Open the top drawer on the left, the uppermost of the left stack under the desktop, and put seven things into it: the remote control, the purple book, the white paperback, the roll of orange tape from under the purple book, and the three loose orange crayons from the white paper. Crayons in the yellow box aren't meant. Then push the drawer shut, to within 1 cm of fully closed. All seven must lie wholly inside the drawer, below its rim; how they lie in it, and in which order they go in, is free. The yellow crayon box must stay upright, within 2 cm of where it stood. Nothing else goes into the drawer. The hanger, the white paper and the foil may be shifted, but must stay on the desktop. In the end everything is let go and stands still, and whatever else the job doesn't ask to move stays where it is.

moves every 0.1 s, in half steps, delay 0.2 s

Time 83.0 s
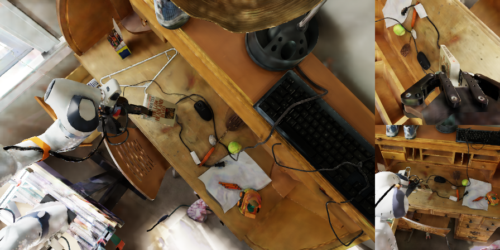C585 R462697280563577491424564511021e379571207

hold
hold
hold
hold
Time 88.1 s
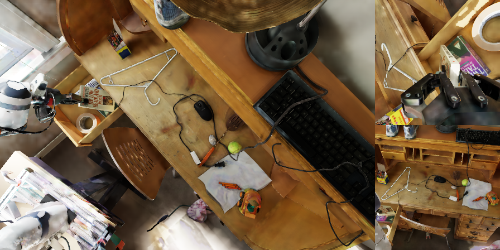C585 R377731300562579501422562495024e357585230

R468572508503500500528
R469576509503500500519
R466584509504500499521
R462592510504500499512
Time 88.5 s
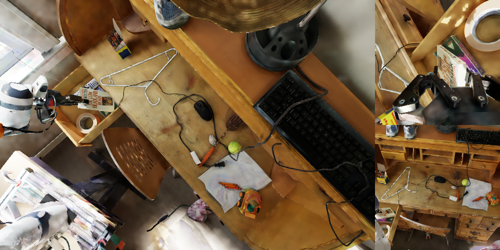C585 R373739299561579501421561495060e356590234

R458586508504500499511
R455576508504500499505
R461558509
R469542509
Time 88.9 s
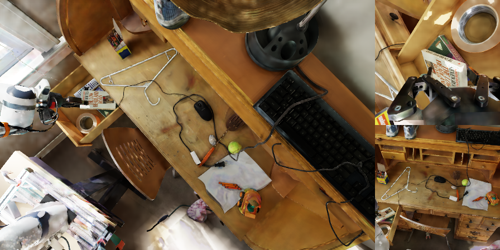C585 R367749299561579501421561495074e353597238

R482528509
R492518506
R498514504
R500512503
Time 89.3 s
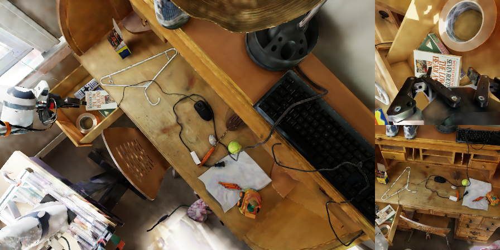C585 R363753300561580501421561495074e351601240

R501514502
R500514500
R500512500
R501510502
R501504502
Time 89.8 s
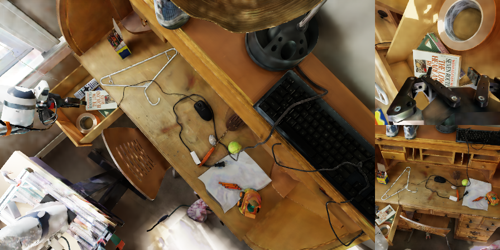C585 R362754300561579502421561496074e351602241

hold
hold
R503496500
hold
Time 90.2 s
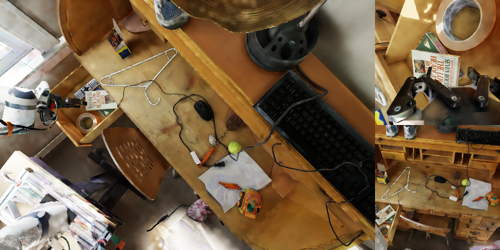C585 R362755300561579502421562496074e350603241

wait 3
R499480498
R499460498
R499422498
R498388494
R497348484
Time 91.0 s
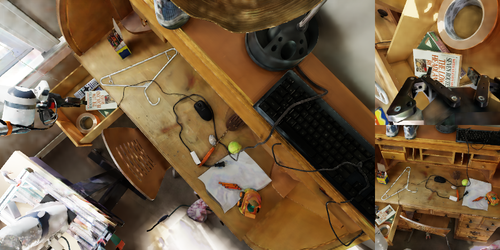C585 R363753302562578503422562497074e350601240

R500320474495500504500
R532314456497508505500
R563318441499514508500
R608356423502522512490
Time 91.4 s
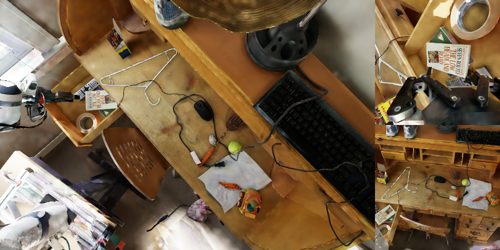C585 R363734305563577504423563499074e351590233

R639390411506528513490
R654420404508534517486
R657440405511536520494
R652450406513536520490
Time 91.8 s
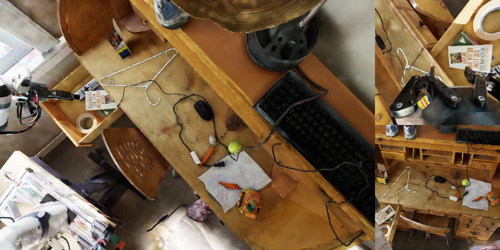C585 R383711298562578498423562514063e357573218

R647452408515534519495
R641458407518534519492
R640464406518534519500
R637470402518536519495
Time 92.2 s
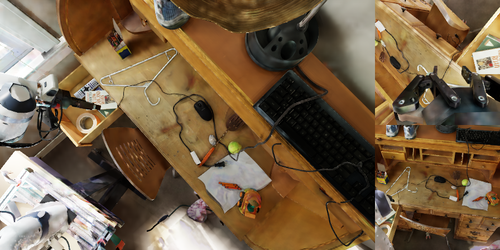C585 R406705288558581493424557532052e364567209

R636476401518536519500
R635484399519534518500
R633490398521534516500
R632496396521534516500
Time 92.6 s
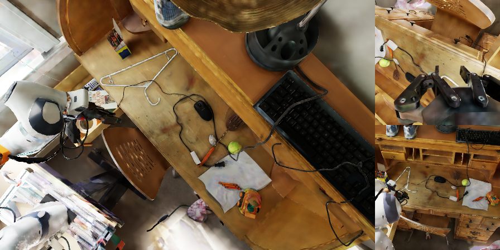C585 R434700272551585488431549554046e370564200

R631500397521534516500
R630502400521534516500
R633504403521534514500
R640508406521534514500
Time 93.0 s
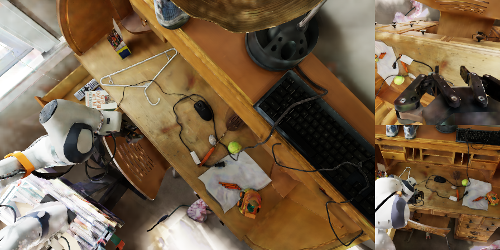C585 R456700255543589486442539571046e376564195

R647512412522534511500
R654514414522534511500
R658516416520534509500
R661516416520532509500
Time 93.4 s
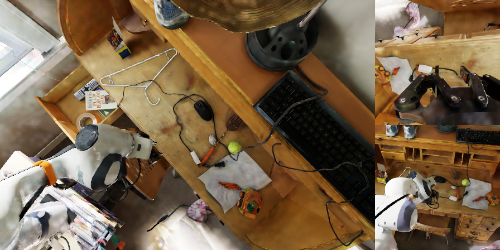C585 R474699240535592486454530584046e383565192

R665518418520532509500
R667520420520534509500
R667524420520534509500
R666528423519534511500
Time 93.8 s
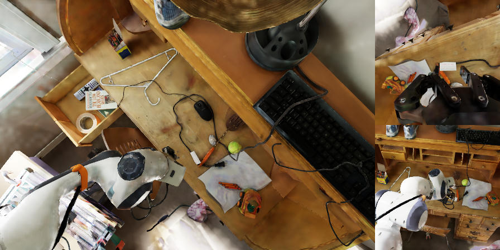C585 R497700225529595488471521594046e393570190

R668532424519534511500
R662538434519534511500
R659542442519532511500
R644544453518528509500
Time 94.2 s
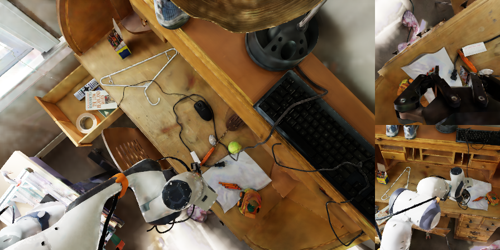C585 R522703208522597491492511599046e408581187

R634544462516524507500
R614538470515518506500
R599532477515516506500
R580524484514512504500
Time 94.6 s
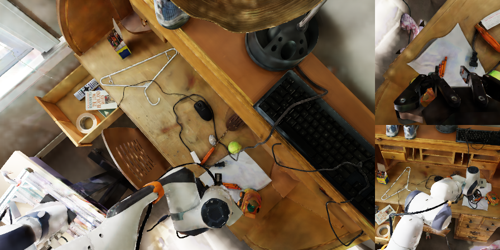C585 R539708200518598493506506600046e420594184

R565518489513510503500
R546510494511506501500
R532506498508504501500
R521502501508502501500
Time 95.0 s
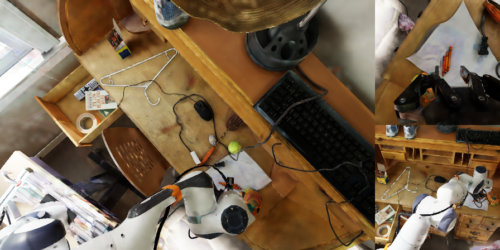C585 R547711197516599494511504599046e425604182

R514500502508502501500
R511500501508502501500
R510500500507502502500
R507502497507502502500
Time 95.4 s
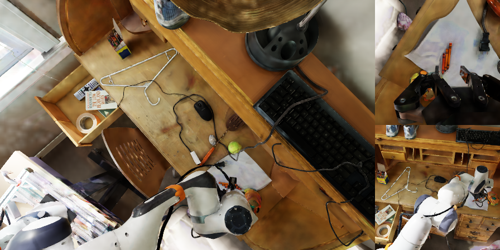C585 R549711198516599495512503599046e427607181

R507502497
R504502499
hold
hold
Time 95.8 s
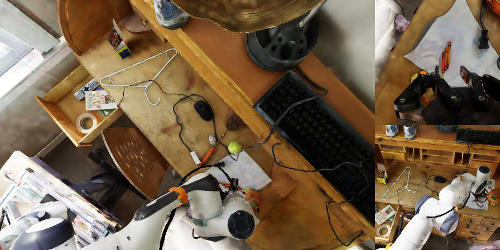C585 R550711197515599498514500599046e427608180

R498500504
hold
hold
hold
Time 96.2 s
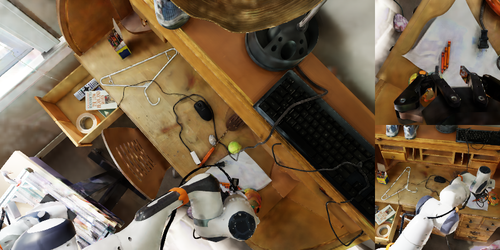C585 R550711198515599499513499599046e428609180

R502512499
R506526498
R512550498
R519570498
R522578498
R524578498
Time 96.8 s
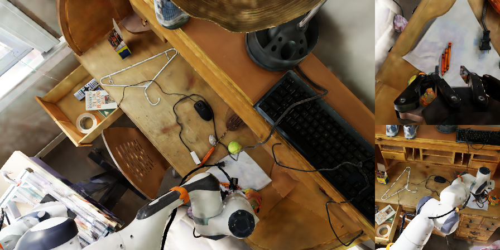C585 R550715198514599498513500599046e429611180

R524566498
R523554497501502494500
R522538498499502493500
R522528498499502493500
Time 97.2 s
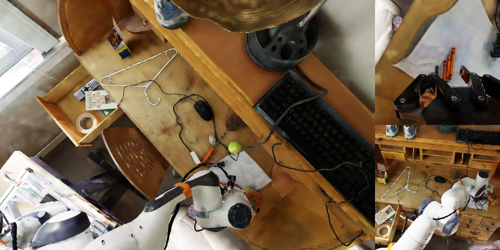C585 R551728198512599498513501599046e431620181

R520514499499502493500
R519506498499502493500
R517502499499502493500
R514502499499502493500
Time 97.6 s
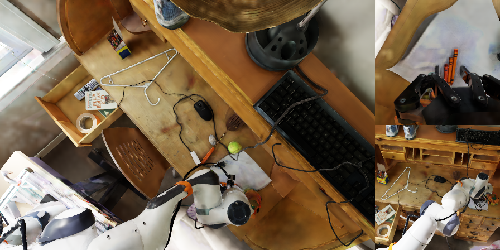C585 R552731198513599498513501599046e432624181

R513502497501502494460
R513502497501502494460
R510502497501502494460
R506506498499502496466
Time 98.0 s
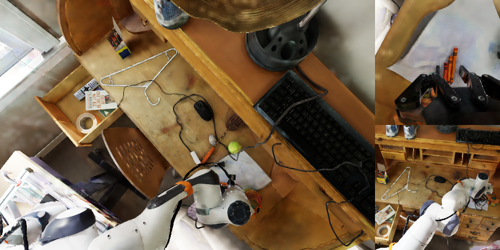C585 R552731198513599498513500599039e432625181

R502508499499502498475
R498508501499502498480
R498506501500502500480
R498506501500500500480
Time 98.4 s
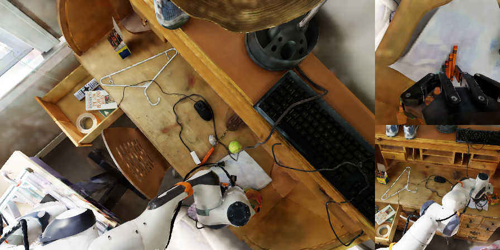C585 R554730197515599498513500599020e432625180

R497506500
R497506500
R497506500
R497506500
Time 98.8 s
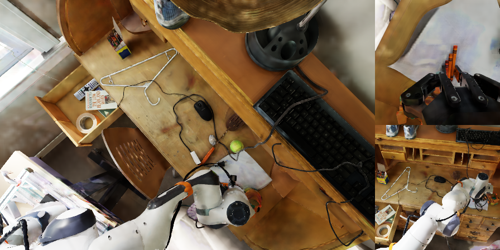C585 R554730197516599498513500599020e432625180

R496486501
R496466501
R485444504
R474424506
R467420504
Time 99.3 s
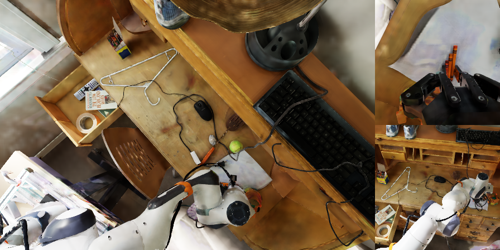C585 R554730198516599498513500599020e432624180

R462422500
R463438496
R467456494
R471468493
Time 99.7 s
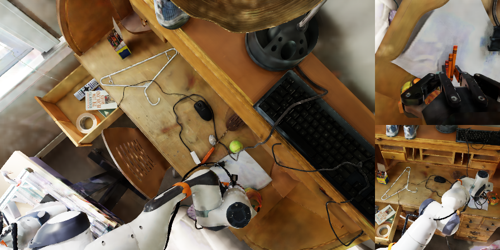C585 R553723199517599499513499599020e431619180

R477474493
R479474494
R482472494
R482472494
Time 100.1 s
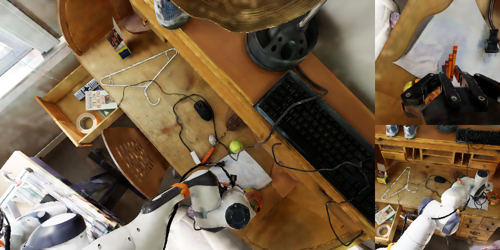C585 R552722199516599499513499599020e430616180

R485480494
R488490494
R491500495
R496506495
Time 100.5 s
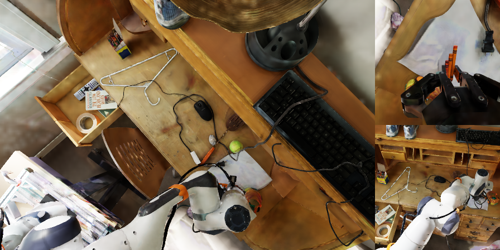C585 R550718199516599499513499599020e429612180

R500506497
R503504497
R504502499
R506500501
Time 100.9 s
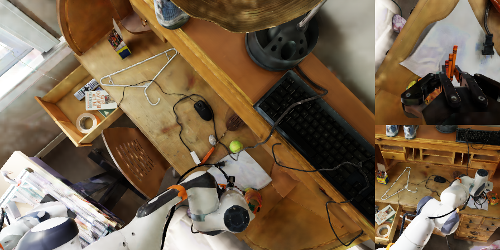C585 R549718199515599498513500599020e429611180

R504500502
R505500503
R504500502
R506500501
R506500501
R506500501
R506502501
R503502500
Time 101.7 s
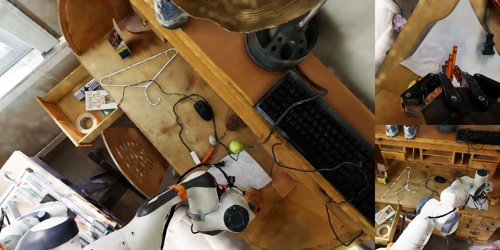C585 R549718198515599498513500599020e428611180

R503504500
R503504500
R501504502
hold
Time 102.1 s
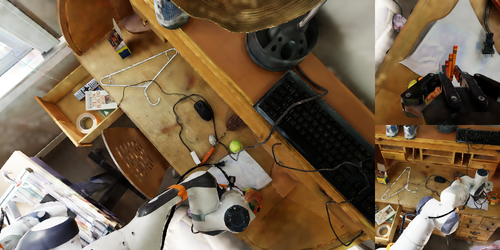C585 R549718198515599498513500599020e429611180

hold
hold
hold
hold
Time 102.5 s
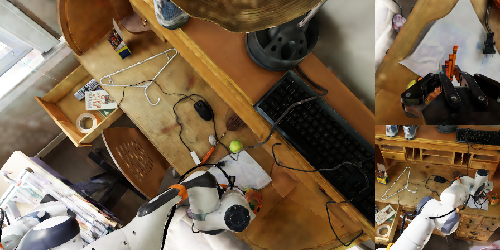C585 R550719199515599498513500599020e428611181

R485492510
R472484520
R444466542500496500490
R417450556500494500490
R380444581500490500490
R353442598500490500490
R330456608500488500490
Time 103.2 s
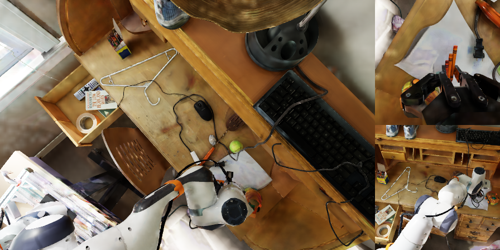C585 R546716205515599498512501599020e426607183

R319470610500488500490
R315482608502488499490
R314486604502488499490
R317488601502488499490
